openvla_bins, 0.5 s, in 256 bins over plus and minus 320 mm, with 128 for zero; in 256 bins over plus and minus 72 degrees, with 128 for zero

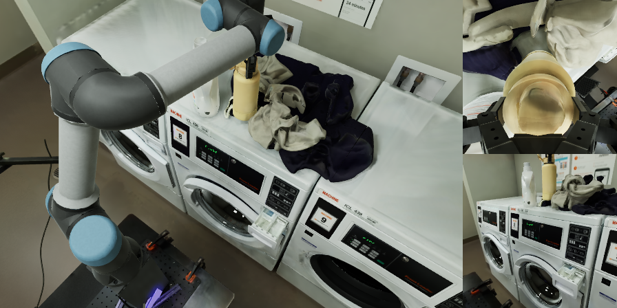R 51 -287 1071, -1 57 82, 17 81 -55, 66. Camera 1017, 0 -55 -83

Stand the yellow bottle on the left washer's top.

127 129 127 128 128 128 150
